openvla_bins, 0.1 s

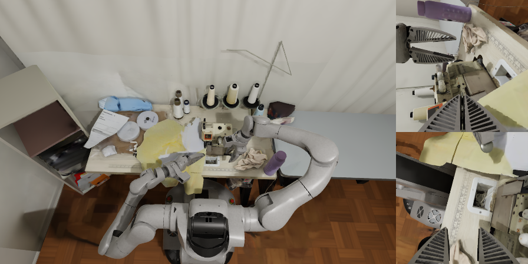R 184 145 1301, -22 57 79, -20 -82 53, 49. L 18 137 1288, 76 -29 58, -28 65 70, 3. Camera 1324, 2 -52 -85

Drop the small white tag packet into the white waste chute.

131 127 129 127 134 135 106 119 122 131 127 125 124 0
